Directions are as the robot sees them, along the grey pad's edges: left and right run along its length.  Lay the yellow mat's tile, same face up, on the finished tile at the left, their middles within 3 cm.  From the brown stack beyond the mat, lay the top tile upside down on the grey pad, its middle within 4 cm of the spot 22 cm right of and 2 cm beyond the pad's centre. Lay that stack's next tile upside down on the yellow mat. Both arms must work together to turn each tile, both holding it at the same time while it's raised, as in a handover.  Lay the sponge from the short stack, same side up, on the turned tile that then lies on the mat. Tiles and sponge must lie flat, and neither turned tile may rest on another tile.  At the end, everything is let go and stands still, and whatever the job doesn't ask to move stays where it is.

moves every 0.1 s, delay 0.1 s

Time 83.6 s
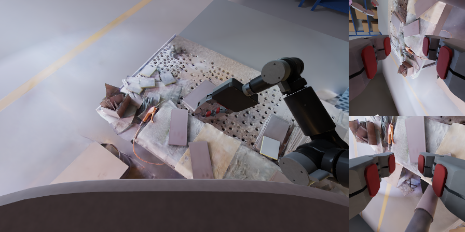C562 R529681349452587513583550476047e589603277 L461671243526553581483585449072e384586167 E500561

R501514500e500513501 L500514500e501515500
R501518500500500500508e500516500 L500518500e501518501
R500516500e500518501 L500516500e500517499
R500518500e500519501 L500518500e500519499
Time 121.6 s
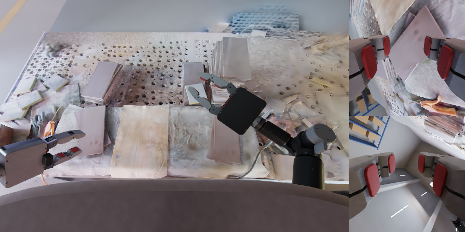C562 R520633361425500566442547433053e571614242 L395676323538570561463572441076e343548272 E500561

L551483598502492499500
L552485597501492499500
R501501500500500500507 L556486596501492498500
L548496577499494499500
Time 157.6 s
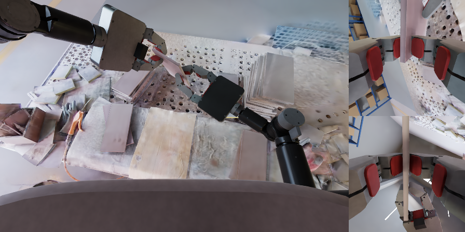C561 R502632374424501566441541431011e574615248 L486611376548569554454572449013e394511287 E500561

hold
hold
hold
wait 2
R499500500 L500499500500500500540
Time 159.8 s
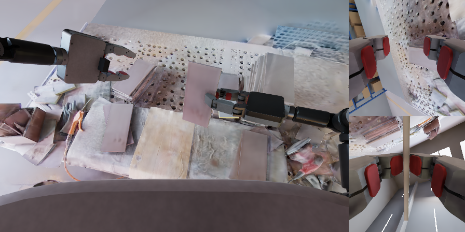C561 R533637343409521534460449424011e610617249 L446634383542569558459572445072e364532286 E500561

R527506476477495508500 L464561518500495499500
R525512475476503502500 L466559517500495499500
R523518475476509495500 L469557515499495500500
R521529470475511493500 L476548513499496500500
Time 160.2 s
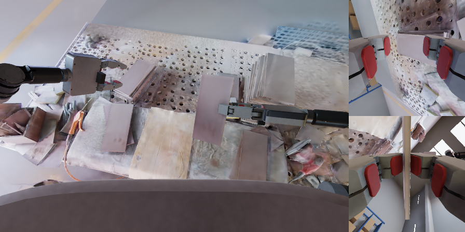C561 R543641334408527528462425446011e619614249 L431655391538569562462573443074e358555286 E500561

R523538468473512493500 L480541511499496499500
R522542467472511493500 L485528508
R521543469473511493500 L493518504
R518539474478510493500 L498508503
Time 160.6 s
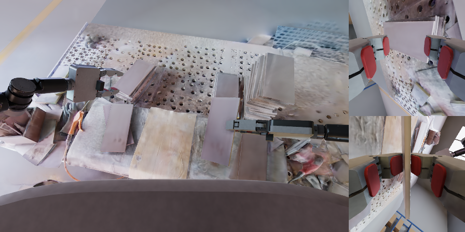C561 R554659320418550528446416493011e620616236 L423671395536569562464572440075e360572283 E500561

R515536477480509494500
R510526483486506496500 L501499500500500500505
R506517489492503498500
R503508495495502499500e495502501
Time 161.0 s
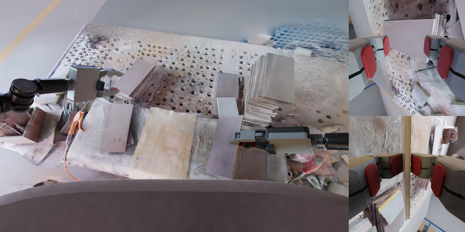C561 R558670312424561523441420515011e620616232 L423672396536569563465572440075e360574283 E500561

R500502499e494502501
hold
hold
hold
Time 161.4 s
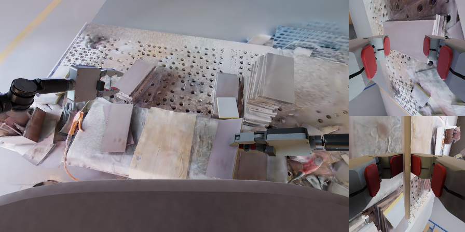C561 R558672310424562521441421518011e619617232 L423671396536569563465572441077e360574283 E500561

hold
hold
hold
hold
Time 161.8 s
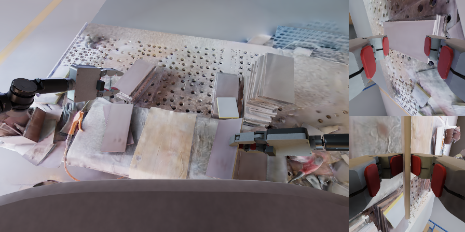C561 R558672310424562521441421518011e619617232 L423671396536569563465572441076e360574283 E500561

hold
hold
hold
hold
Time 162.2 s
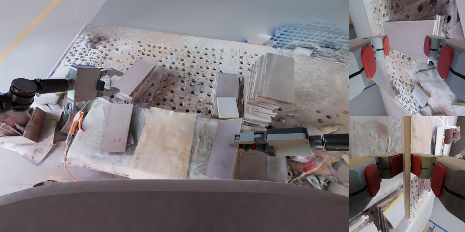C561 R558672310424562521441421518011e619617232 L423671396536569563465572441075e360574283 E500561

hold
hold
hold
hold
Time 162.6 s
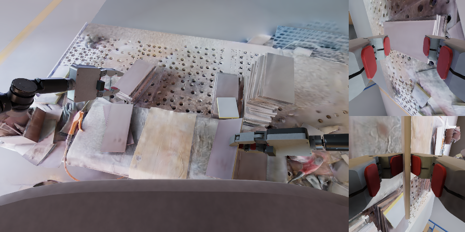C561 R558672310424562521441421518011e619617232 L423671396536569563465572441075e360574283 E500561

hold
hold
hold
hold
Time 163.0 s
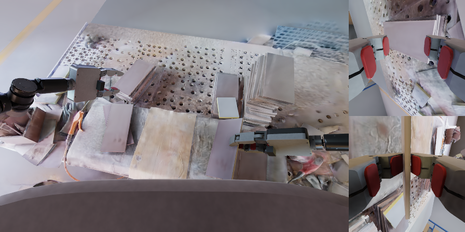C561 R558672310424562521441421518011e619617232 L423671396536569563465572441076e360574283 E500561

hold
hold
hold
hold
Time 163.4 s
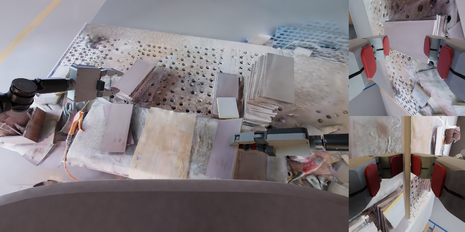C561 R558672310424562521441421518011e619617232 L423671396536569563465572441075e360574283 E500561

hold
hold
hold
hold
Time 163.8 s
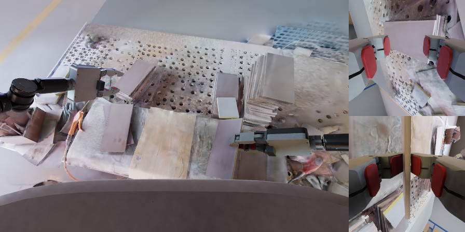C561 R558672310424562521441421518011e619617232 L423671396536569563465572441077e360574283 E500561

hold
hold
hold
hold
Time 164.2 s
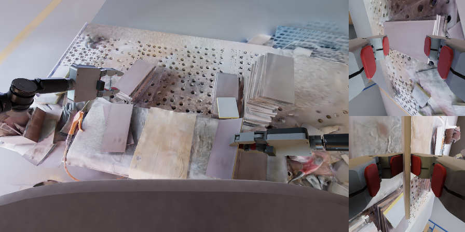C561 R558672310424562521441421518011e619617232 L423671396536569563465572441077e360574283 E500561

hold
hold
hold
hold
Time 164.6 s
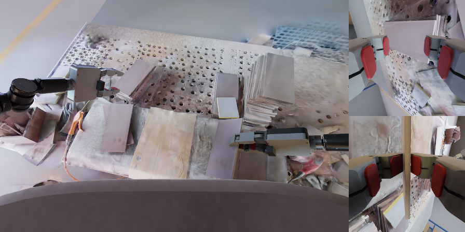C561 R558672310424562521441421518011e619617232 L423671396536569563465572441073e360574283 E500561

hold
hold
hold
hold
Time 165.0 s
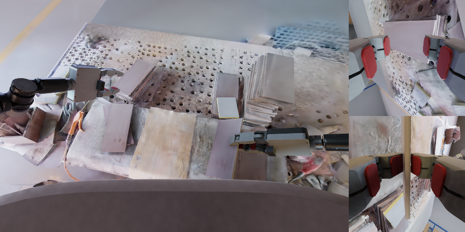C561 R558672310424562521441421518011e619617232 L423671396536569563465572441075e360574283 E500561

hold
hold
hold
hold
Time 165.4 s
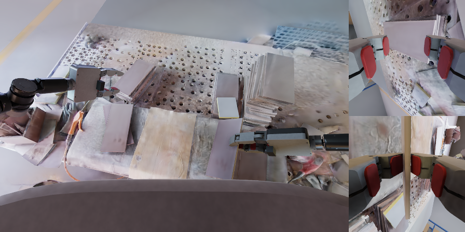C561 R558672310424562521441421518011e619617232 L423671396536569563465572441076e360574283 E500561

hold
hold
hold
hold
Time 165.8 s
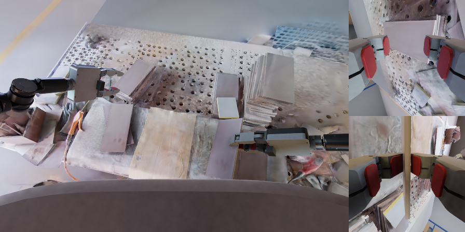C561 R558672310424562521441421518011e619617232 L423671396536569563465572441075e360574283 E500561

hold
hold
hold
hold
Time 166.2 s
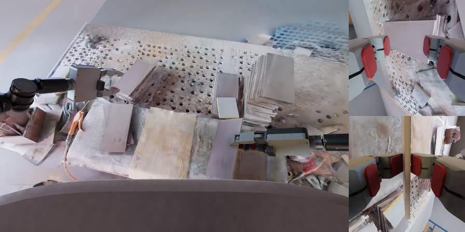C561 R558672310424562521441421518011e619617232 L423671396536569563465572441075e360574283 E500561

hold
hold
hold
hold
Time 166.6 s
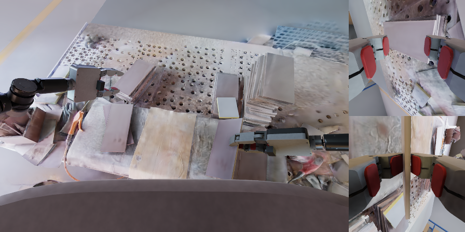C561 R558672310424562521441421518011e619617232 L423671396536569563465572441076e360574283 E500561

hold
hold
hold
hold
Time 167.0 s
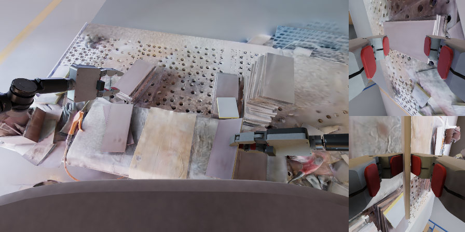C561 R558672310424562521441421518011e619617232 L423671396536569563465572441075e360574283 E500561

hold
hold
hold
hold
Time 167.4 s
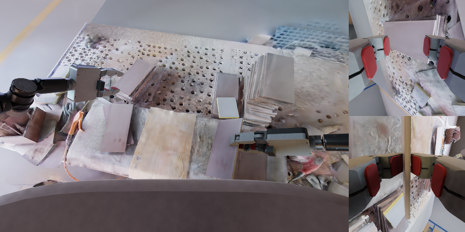C561 R558672310424562521441421518011e619617232 L423671396536569563465572441075e360574283 E500561

Re500503500 Le499500501
Re501506500 Le498500501
Re502508500 Le497500502
Re502508501 Le498501502
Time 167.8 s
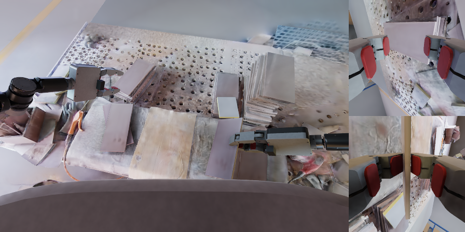C561 R556663311424562521441421519011e618609233 L422662396536569562465572440076e358565283 E500561

Re502508501 Le497499502
Re502508501 Le497499502
R500497500e502509501 Le497497502
Re502509501 Le497498502
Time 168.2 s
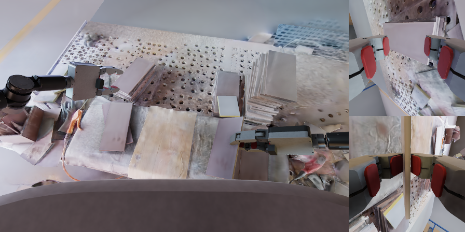C561 R557667310424562521441421519011e619615232 L423666395536569562465572440074e358568283 E500561

R500497500e503509501 L500498499e497497502
Re502508501 L499498501e497498501
R500497500e502506501 L500497500e498497501
R501498500e502505501 L500498500e498497501
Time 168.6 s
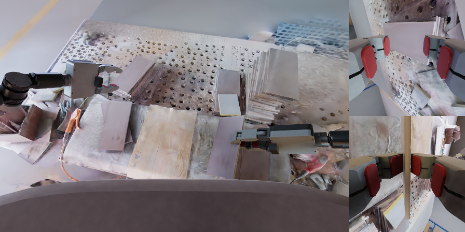C562 R559665308424562521441421518011e622616231 L424665392536569563465572440075e360567280 E500561

R500496499e501503500 L500497499e498496501
R500497500e502504501 L500498499e498497501
Re502505501 Le498498501
Re502506501 Le498499501
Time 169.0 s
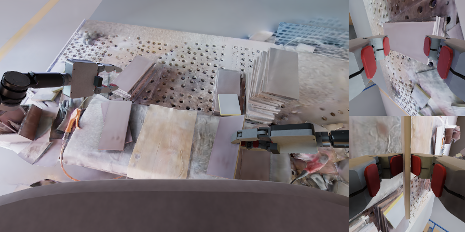C562 R559664308424562521441421518011e622616231 L425664392536569562465572440077e360566281 E500561

Re501505500 Le499501500
Re501503500 Le499499500
Re501504500 Le499498501
Re502505501 Le499499501
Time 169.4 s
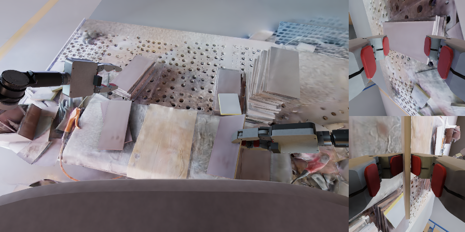C562 R562664308424562521441421518011e626617232 L427663391536569563465572440074e362565280 E500561

Re502506501 Le499500501
Re501504500 Le499500500
Re501503500 Le499499501
Re501504500 Le499499501
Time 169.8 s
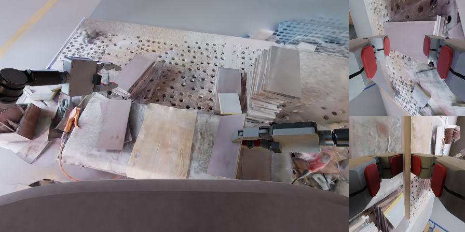C562 R562662308424562521441421518011e626616232 L427662392536569563466572440076e362564280 E500561

Re502504501 Le499499501
Re502505501 Le499499501
Re502506501 Le499500501
Re501505500 Le499501500
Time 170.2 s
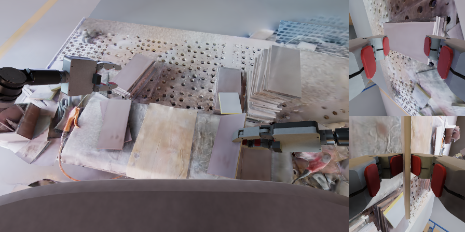C562 R559661307424562521441421518011e623616231 L424660391536569562465572440077e359562280 E500561

Re501503500 Le499499500
Re501504501 Le499499501
Re501504501 Le499499501
Re502504500 Le499499501
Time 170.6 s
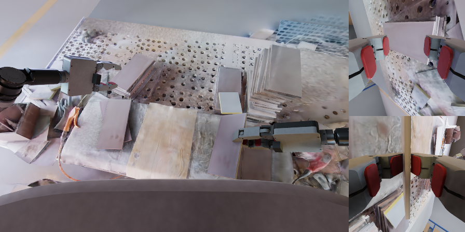C562 R560660307424562521441421518011e623615231 L424660391536569563465572440075e359562280 E500561

Re502504500 Le499500500
Re501504500 Le499500500
Re501504500 Le499500500
hold
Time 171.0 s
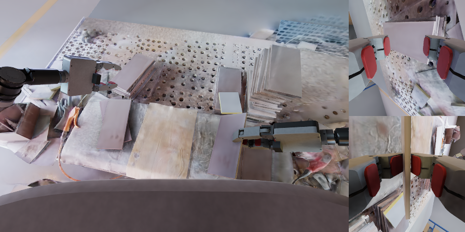C562 R559660307424562521441421518011e623615232 L424660391536569562465572440077e359562280 E500561

hold
hold
hold
hold
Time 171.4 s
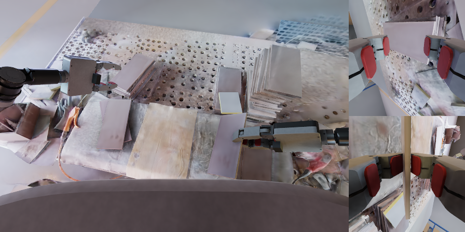C562 R559660307424562521441421518011e623615232 L424660391536569562465572440076e359562280 E500561

hold
hold
hold
hold
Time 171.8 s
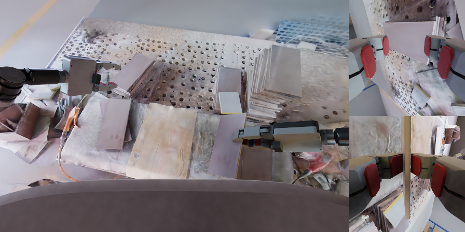C562 R559660307424562521441421518011e623615232 L424660391536569562465572440075e359562280 E500561

hold
hold
hold
hold
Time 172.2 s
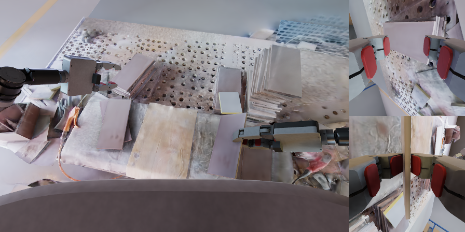C562 R559660307424562521441421518011e623615232 L424660391536569562465572440074e359562280 E500561

hold
hold
hold
hold
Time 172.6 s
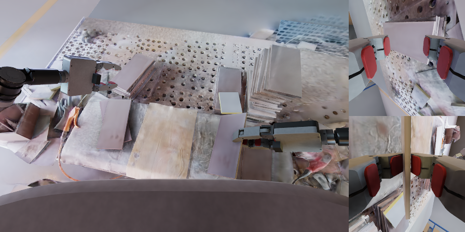C562 R559660307424562521441421518011e623615232 L424660391536569562465572440077e359562280 E500561

hold
hold
hold
hold
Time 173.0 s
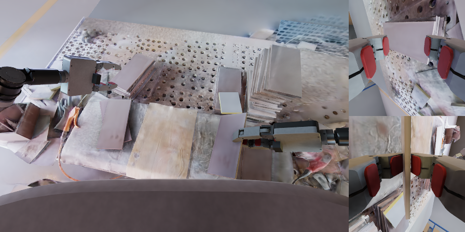C562 R559660307424562521441421518011e623615232 L424660391536569562465572440075e359562280 E500561

hold
hold
hold
hold
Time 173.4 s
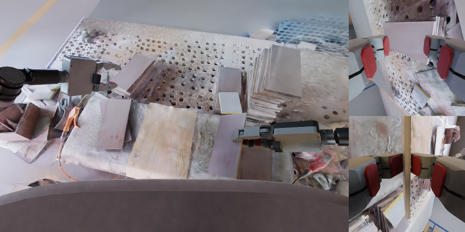C562 R559660307424562521441421518011e623615232 L424660391536569562465572440074e359562280 E500561

hold
R501511504 L502507511500496500460
R501523507 L505514521500493500460
R502527507 L508518526500492501507
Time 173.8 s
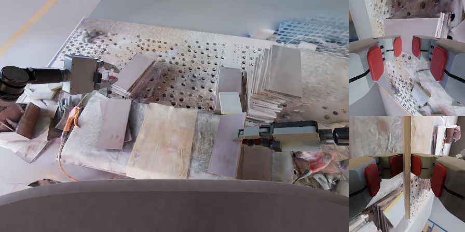C562 R560665309424562522441421517011e622616232 L424662397532569565469573439037e364563283 E500561

R502527506 L509521529500490501500
R501522503 L508521524500492500500
R500516500 L508520518500495500506
R500513499 L506518507
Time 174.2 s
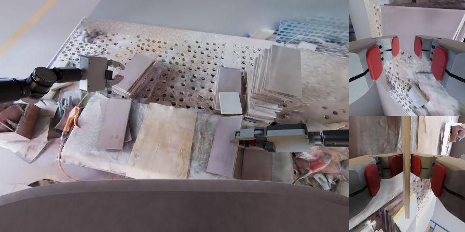C562 R561673311424562522441421518011e621616232 L426670406524569568476572435035e376569289 E500561

R499512499 L502518499
R501512499501500500528 L499515496500500500506
R503512498501500500528 L498513495
R506510497500500500507 L496507491
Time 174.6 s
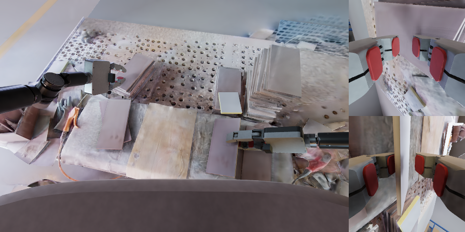C562 R561678311424561522441421516038e621616232 L426676407523569569478573435031e378575287 E500561

R508509497 L493503487
R514507496 L490501484
R518504495500500500505 L488501480
R523503494500500500509 L488501479
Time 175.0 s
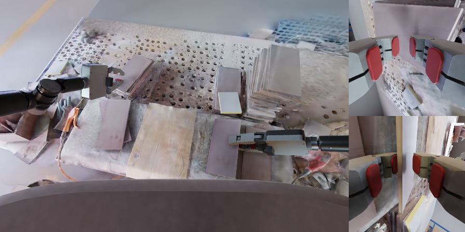C562 R566681310424561522441421516039e623615231 L423676400523568569477573436031e372574285 E500561

R525502493 L488500481
R519500495499500500512 L492500487
R511499498500500499518 L495500493
R505485499 L498492496
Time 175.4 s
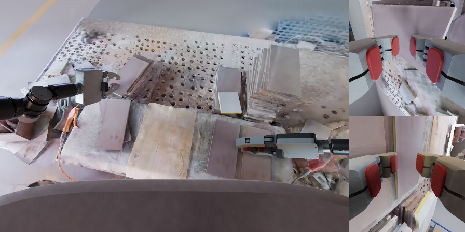C562 R573681307424561522442421517047e627613231 L420676394523568569477573436032e366571282 E500561

R502472499 L499485499
R500467501501500500506 L497485498500501500529
R499464501501499500508e501499505 L496488494500503500534
R486462512509495502500e495502508 L490492482500507500509
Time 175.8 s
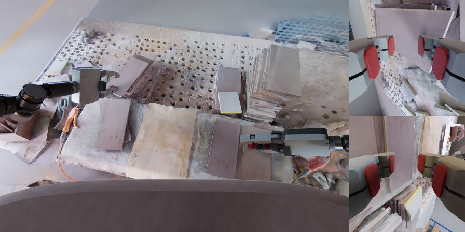C562 R574669307424561521441421517051e628613231 L419672392524569568476572435059e362568281 E500561

R472459522518492505500 L484494471500511500500
R459458531525489507500 L482495474500509500500
R451459538531487508505 L485496480500506499500
R449463540534486510507 L492500488500503500500
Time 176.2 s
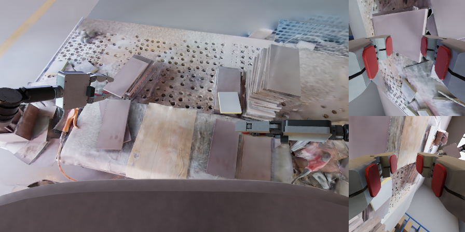C562 R558649320415544528449417476054e623614238 L414670380534569563466572439062e352569271 E500561

R449466541535485510500 L496501497
R459476534532489505500
R466484531530493501507
R471490528532500494500
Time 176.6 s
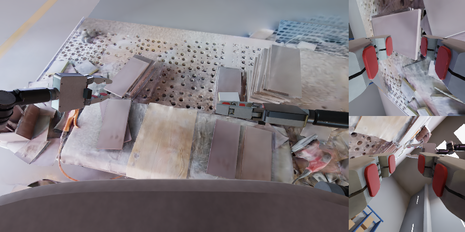C562 R539638336407522529464439430053e614616246 L412670380534570563466572439060e350570268 E500561

R475492527534506489500
R475494525535508487500
R476494524536508487506
R477495522535507488500
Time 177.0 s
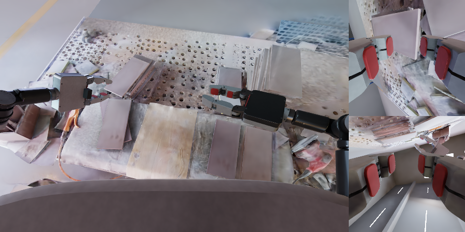C562 R529635349415517550448492415050e601619240 L412670380534570563466572440060e350570268 E500561

R479497521533507489500
R483498517528506490507
R486499514524505492500
R489499511517504495500
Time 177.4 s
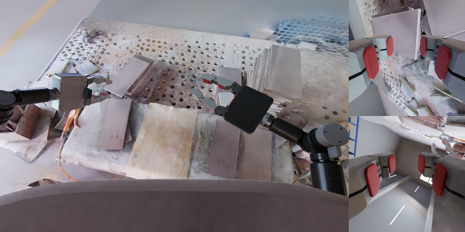C562 R522632357423503563443540428046e590620233 L412670380534570563466572440064e350570268 E500561

R494501506510503497500
R497500503505501498507
hold
hold
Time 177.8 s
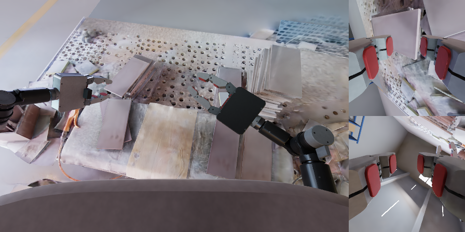C562 R520633359424500565442546433045e588620233 L412670380534570563466572440065e350570268 E500561

R501501500500500500509
hold
hold
R500500500500500500505
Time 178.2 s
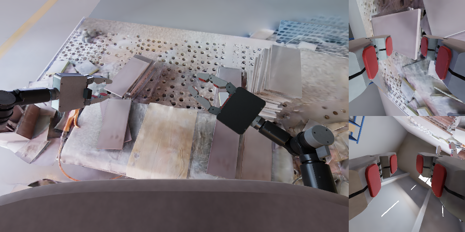C562 R520633359424500565442547433048e588620233 L412670380534570563466572440064e350570268 E500561

R500500500500500500505
hold
hold
R500500500500500500508
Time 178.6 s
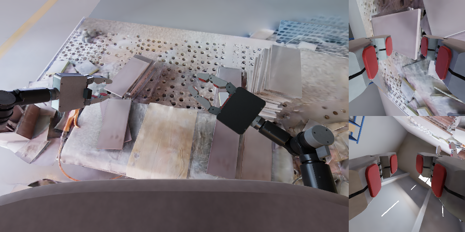C562 R520633359424500565442547433054e588620233 L412670380534570563466572440063e350570268 E500561

hold
hold
R500500500500500500505
hold
